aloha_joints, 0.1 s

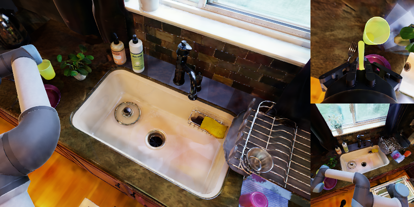R joints -120 -27 33 -102 -104 30, 810 -385 61, -4 -26 -96, -88 -46 16, 17. Camera -18 -148 805, 27 -47 -84, -88 -48 -1
[-2.097, -0.471, 0.576, -1.781, -1.820, 0.532, 0.19]

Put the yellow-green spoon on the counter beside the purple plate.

[-2.097, -0.475, 0.576, -1.782, -1.820, 0.532, 0.00]
